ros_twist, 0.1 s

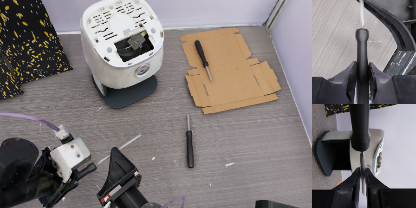R 221 51 202, 77 64 -1, 3 -2 100, 6. L 164 136 212, 42 -60 -69, -82 -58 1, 20. Camera -2 2 866, 47 -7 -88, -3 -100 7

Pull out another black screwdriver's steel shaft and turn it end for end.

right_twist: {linear: {x: -0.018, y: 0.029, z: -0.002}, angular: {x: 0.01, y: 0.01, z: 0.20}}
right_gripper: {position: 0.000}
left_twist: {linear: {x: 0.000, y: 0.000, z: 0.000}, angular: {x: 0.00, y: 0.00, z: 0.00}}
left_gripper: {position: 0.000}
